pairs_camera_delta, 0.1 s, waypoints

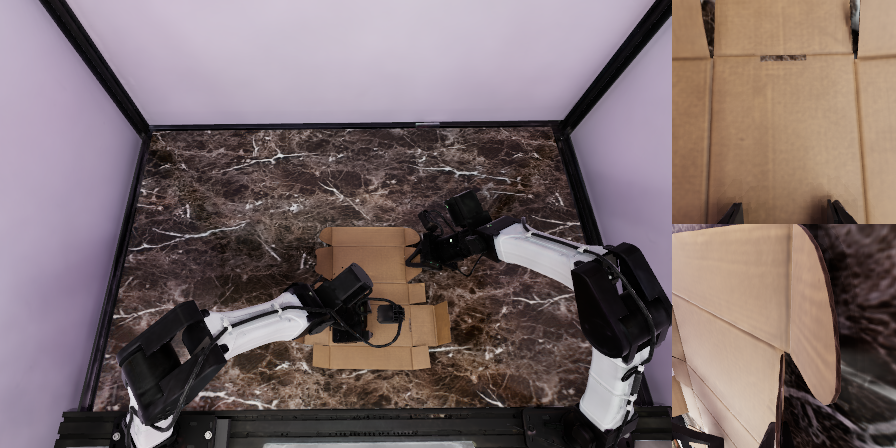R 173 88 940, -67 33 67, 74 30 60, 2. L 68 215 882, 53 36 77, -1 91 -42, 44. Camera 908, -1 -42 -91

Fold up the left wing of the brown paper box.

R: position x=+7 y=-3 z=-1 rotation rx=-0.2 ry=+1.0 rz=+0.0 grip=-1 | L: position x=-7 y=+7 z=+10 rotation rx=-0.6 ry=-2.7 rz=+0.6 grip=+1
